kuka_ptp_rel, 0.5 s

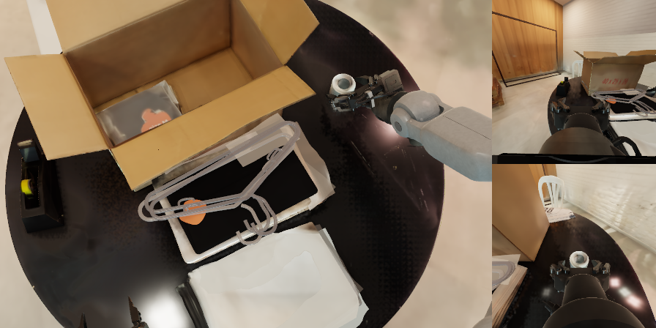R joints 6 28 -75 63 96 -8 -1, 662 -498 34, 71 4 -71, 6 -100 0, 88. L joints 98 -69 -32 -131 -19 22 -3, 410 204 180, 93 -17 -33, -16 -99 6, 89. Camera 142 51 1294, 33 -18 -93, -47 -88 0

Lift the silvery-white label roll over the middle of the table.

R: PTP_REL {A1 0.03, A2 0.06, A3 -0.06, A4 -0.08, A5 0.04, A6 -0.04, A7 -0.03}
R: GRIP(48.8)
